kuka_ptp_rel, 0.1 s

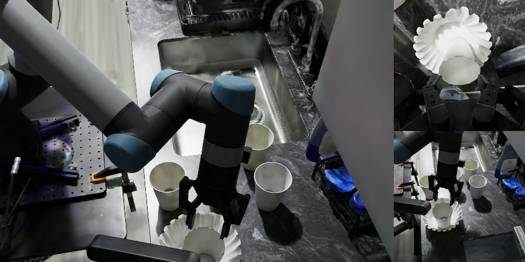R joints -226 -67 95 -126 -117 -107, 465 -445 157, -23 -40 -89, 86 -51 0, 58. Camera 369 -813 902, 13 63 -77, 98 -20 0

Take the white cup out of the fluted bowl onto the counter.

PTP_REL {A1 0.05, A2 -0.03, A3 -0.01, A4 0.07, A5 0.00, A6 0.06}
GRIP(58.3)
